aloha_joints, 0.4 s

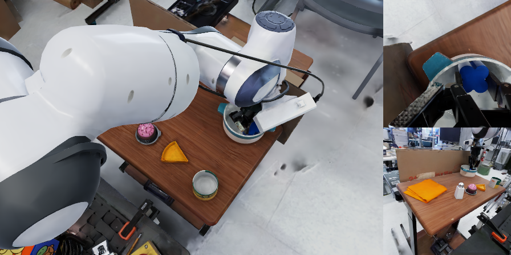R joints -19 50 6 -82 -15 130 -72, 690 -194 48, -5 -10 -99, -92 40 0, 36. Camera 300 -309 792, 34 28 -90, 65 -76 0
[-0.331, 0.874, 0.112, -1.431, -0.268, 2.263, -1.249, 0.41]

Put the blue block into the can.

[-0.365, 0.617, 0.140, -1.655, -0.246, 2.237, -1.259, 0.00]
